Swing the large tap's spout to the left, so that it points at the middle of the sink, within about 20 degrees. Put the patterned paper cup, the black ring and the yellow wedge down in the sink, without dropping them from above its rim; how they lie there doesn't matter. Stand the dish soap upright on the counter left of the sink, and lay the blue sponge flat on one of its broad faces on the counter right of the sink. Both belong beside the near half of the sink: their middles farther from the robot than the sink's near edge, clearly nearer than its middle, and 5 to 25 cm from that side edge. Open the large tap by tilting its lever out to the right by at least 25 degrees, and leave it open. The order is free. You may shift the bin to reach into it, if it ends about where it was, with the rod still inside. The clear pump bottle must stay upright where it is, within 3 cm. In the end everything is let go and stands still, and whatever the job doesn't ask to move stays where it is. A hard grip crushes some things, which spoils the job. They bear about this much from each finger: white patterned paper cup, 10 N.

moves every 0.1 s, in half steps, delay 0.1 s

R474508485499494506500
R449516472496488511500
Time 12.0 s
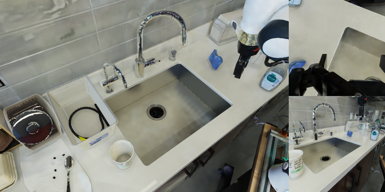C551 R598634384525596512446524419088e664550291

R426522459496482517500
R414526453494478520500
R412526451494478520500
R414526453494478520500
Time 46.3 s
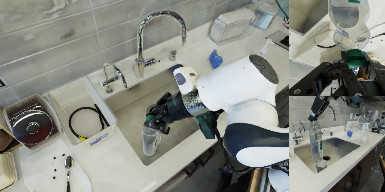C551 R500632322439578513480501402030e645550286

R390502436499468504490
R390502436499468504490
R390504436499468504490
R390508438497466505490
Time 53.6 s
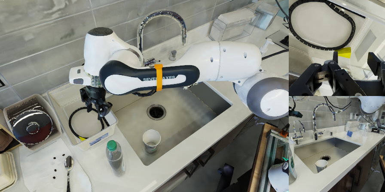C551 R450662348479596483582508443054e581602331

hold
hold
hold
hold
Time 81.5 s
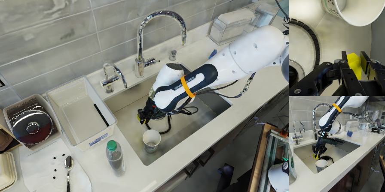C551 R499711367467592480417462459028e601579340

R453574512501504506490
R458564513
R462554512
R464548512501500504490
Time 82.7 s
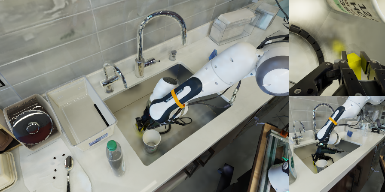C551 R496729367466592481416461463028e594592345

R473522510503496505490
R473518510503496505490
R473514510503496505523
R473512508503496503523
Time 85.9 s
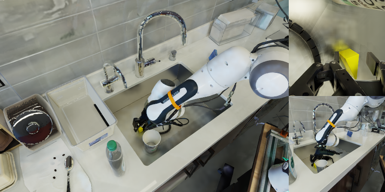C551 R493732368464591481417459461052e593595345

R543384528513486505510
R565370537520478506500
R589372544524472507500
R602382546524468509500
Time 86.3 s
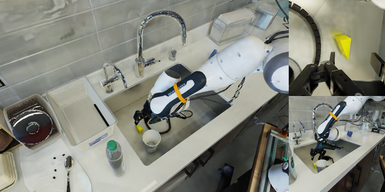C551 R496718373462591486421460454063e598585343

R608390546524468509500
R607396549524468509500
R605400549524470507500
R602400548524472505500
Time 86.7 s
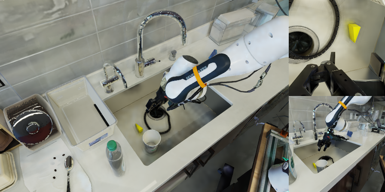C551 R511702383460591491430463439062e612571341

R600400546521474504500
R598400546519476504500
R598400548519476502500
R599400552519476502500
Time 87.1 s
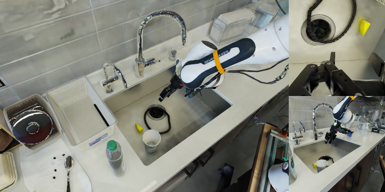C551 R526688391459591496438469428062e624562335

R598402555518478500500
R596402555518478500500
R592400556519478502500
R588400559521478502500
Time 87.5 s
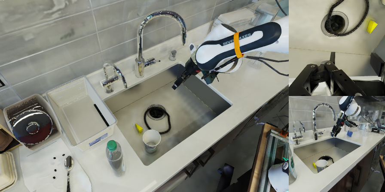C551 R541674401459591500445475421062e633555326

R584400566521478502500
R579400573523478501500
R567396582523476503500
R554392589524476505500
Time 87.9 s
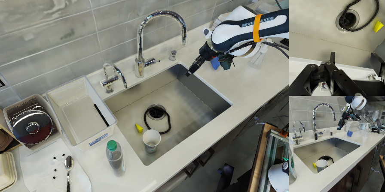C551 R554660410458591505452483414062e638551317

R528390602524474509500
R508390613525472511500
R487406611523474511500
R474422606521476510500
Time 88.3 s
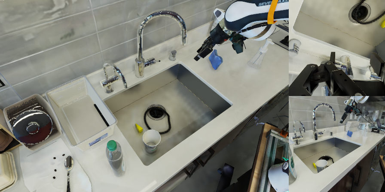C551 R561644422455588511462493408062e640550314

R462452592516480509500
R456476581512482508500
R451504566507486505500
R449518556505490503500
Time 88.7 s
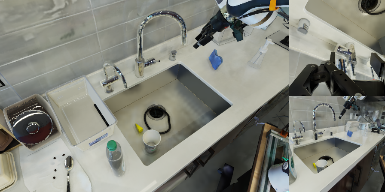C551 R558636432450585515470499405062e640551319

R447524546504492501500
R450522543506494501500
R456518544506496501500
R463514545506498501500
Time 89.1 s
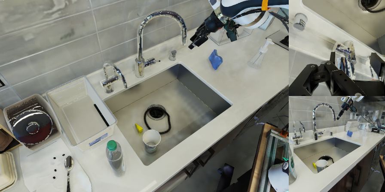C551 R553639433449585512473497404062e639553324

R467512544506500501500
R467510544506500501500
R467510544506500501500
R468510542506502501500
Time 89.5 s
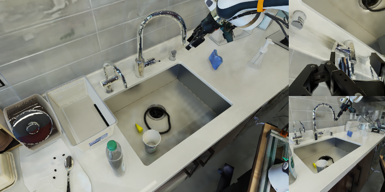C551 R551641434449585512474498403062e638554326

R472508541506502501500
R477504538506502499500
R481502537506502499500
R483500536506504499500
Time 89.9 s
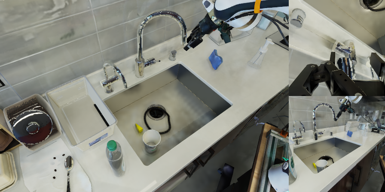C551 R549642435449585512475498403062e638554328

R483500536504504501500
R483500536504504501500
R484502530
R491502522
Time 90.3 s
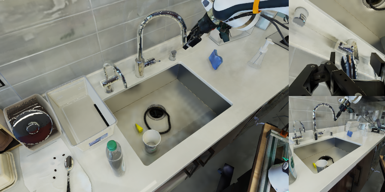C551 R548641437449585514474500404062e637555329

R495502513
R501500506
R504496499
R503496495
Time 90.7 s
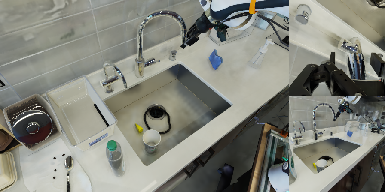C551 R547642440449585514473500404062e637556332

R503496493
R503498493
R505498495
R505498495
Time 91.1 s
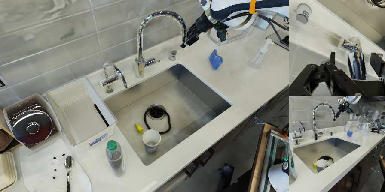C551 R546642440449585514473500404062e637556332

R505498495
R505498495
R505500495
R505502495
R505502493
R505504493
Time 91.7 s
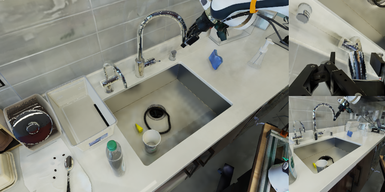C551 R547641440449585515473500404062e637556332

R505504493
R503502495
hold
hold
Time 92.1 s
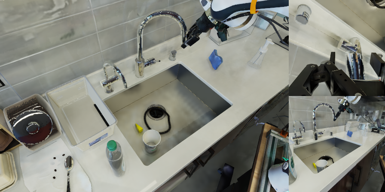C551 R547642439449585515473500404062e637556331

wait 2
R498500482500502500500
R494500464500506500500
R491498449500510500500
R485496440502512502500
R483494438502512502500
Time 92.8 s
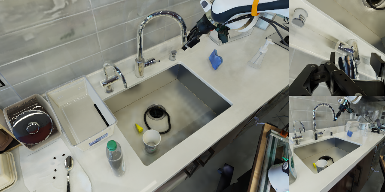C551 R547642435450586514471499404062e637555328

R482494436503514503500
R473494424503518503500
R467494413503522503500
R463494412503522503500
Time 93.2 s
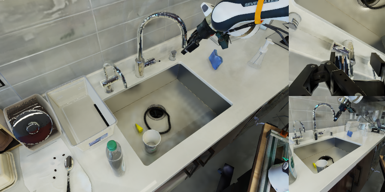C551 R546642427452586518464500407062e637552320

R456494407503522503500
R452492408503524503500
R454494420502522502500
R449494423504524501500
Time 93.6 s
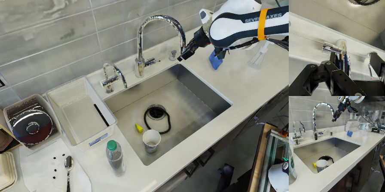C551 R540642414454586523454499411063e637550311

R443494424504524501500
R443494435505522503500
R435492436503522503500
R435492444503520503500
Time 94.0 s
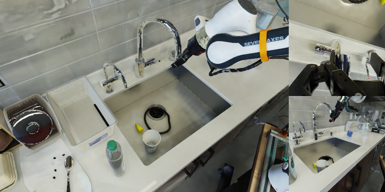C551 R533641403458586529444500417063e637550305

R437492454503520503500
R445492465503516505500
R451492474503514505500
R457492481501510506500
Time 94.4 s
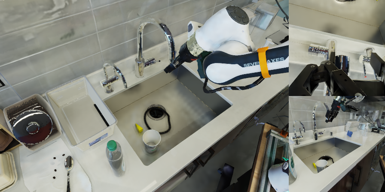C551 R526641395461586534436502423063e636550303

R458492486501508504500
R459490488501506506500
R459488490499504506500
R457488491499502506500
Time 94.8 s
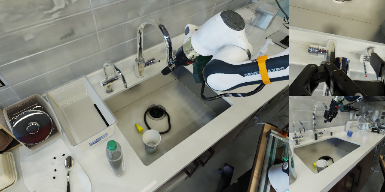C551 R524642393464586537432503427063e635550303

R455488491499502506500
R453488492499502506500
R454488494497502507500
R456488497497500507500
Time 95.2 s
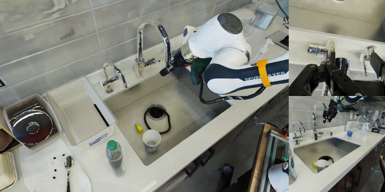C551 R522642391465585539430503429063e634550303

R461488498497498505500
R465488501497498505500
R465488501497496505500
R468488503497496505500
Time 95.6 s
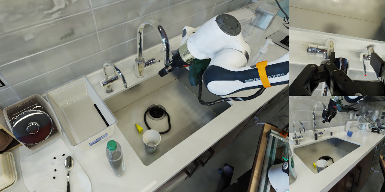C551 R521642391465585539429503430063e634550303

R468488503497496505500
R470488502497496505500
R478492503
R488496503
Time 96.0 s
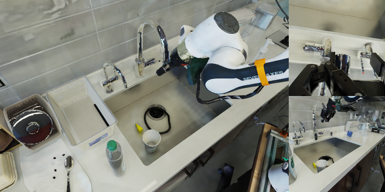C551 R518640391463585538430501429063e634550305

hold
hold
R505502497
R505502497
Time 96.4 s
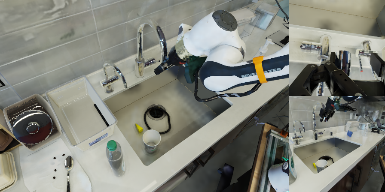C551 R516640391462585537430499429063e634550307

R505502497
R505502497
R505502497
R505502497
R506502499
R506500499
R529470475500502498478
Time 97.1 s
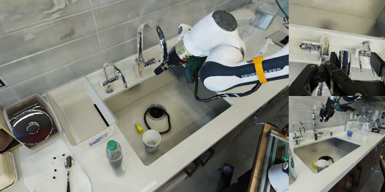C551 R516640391462585537430500428063e634550306

R552440454500500498478
R572426446496498501481
R584420445496498501491
R598446469496498501500
